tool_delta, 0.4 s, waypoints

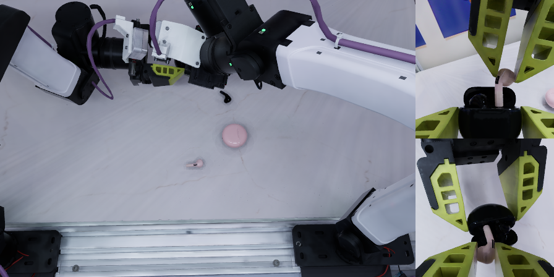R -24 564 403, -41 77 48, 21 -43 88, 15. L -50 590 428, 100 2 -4, -4 27 -96, 50. Camera 706, 0 91 41, 100 0 0

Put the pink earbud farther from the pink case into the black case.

R502500504500501501496 L500500500500500500459
